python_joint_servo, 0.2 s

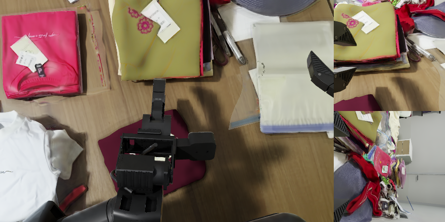R joints 31 -9 -53 -160 -38 55 32, 379 -337 226, 93 27 -26, 28 -96 0, 108. L joints -24 29 -69 -136 -98 56 -84, 393 -1 98, 76 -24 -61, -57 19 -80, 41. Camera 190 39 860, 20 -5 -98, -27 -96 0
right.servo_j([0.543, -0.157, -0.932, -2.799, -0.664, 0.959, 0.566])
right.gripper.move(0.108)
left.servo_j([-0.423, 0.505, -1.203, -2.377, -1.715, 0.977, -1.458])
left.gripper.move(0.041)

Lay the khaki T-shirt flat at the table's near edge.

left.servo_j([-0.421, 0.474, -1.204, -2.346, -1.731, 0.987, -1.456])
left.gripper.move(0.043)
